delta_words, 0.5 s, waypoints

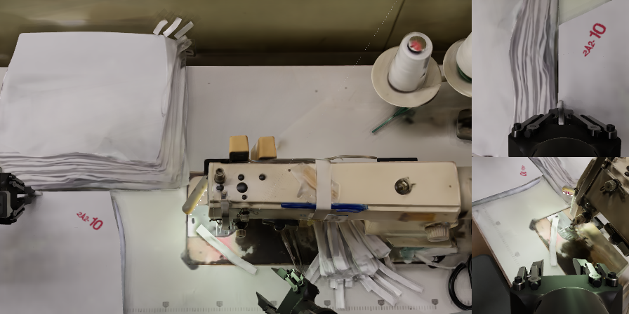R 55 1221 200, -40 76 51, 53 -26 81, 50. L -392 1305 385, 21 91 35, 1 36 -93, 9. Camera 1335, 0 94 33, 100 0 0

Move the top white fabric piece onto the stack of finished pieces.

R right 0 open 1 L left 2 up 4 near 2 tipaway 0 close 9
